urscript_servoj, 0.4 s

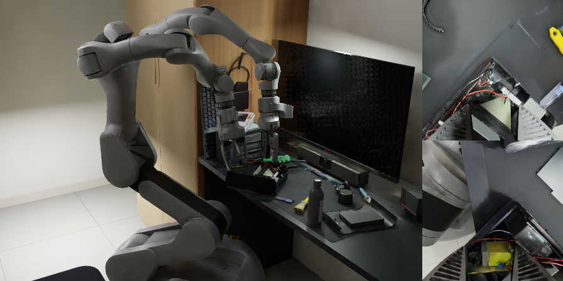R joints 24 10 -122 -93 40 -50 46, 452 91 65, 24 -11 -96, 74 66 11, 57. L joints -40 -20 -164 -74 108 46 23, 584 111 115, 11 -13 -99, 62 -77 17, 57. Camera 964 -1600 818, -32 88 -34, 94 35 0
servoj([0.4109, 0.1689, -2.1266, -1.6261, 0.7010, -0.8717, 0.8081]) # right
rq_move(133) # right
servoj([-0.6898, -0.3488, -2.8598, -1.2979, 1.8845, 0.8073, 0.4020]) # left
rq_move(133) # left

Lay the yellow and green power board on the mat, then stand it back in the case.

servoj([0.4103, 0.1725, -2.1260, -1.6187, 0.7003, -0.8717, 0.8130]) # right
rq_move(192) # right
rq_move(131) # left
